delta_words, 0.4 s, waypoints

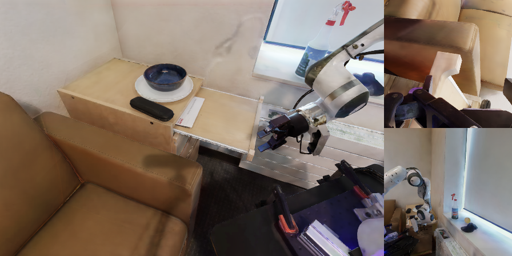R 254 467 418, -88 36 -31, -34 -93 -14, 85. Camera 470, 4 70 72, 100 -6 0

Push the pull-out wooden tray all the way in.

R left 58 down 12 away 28 tipnear 2 cw 1 tipleft 5 close 1
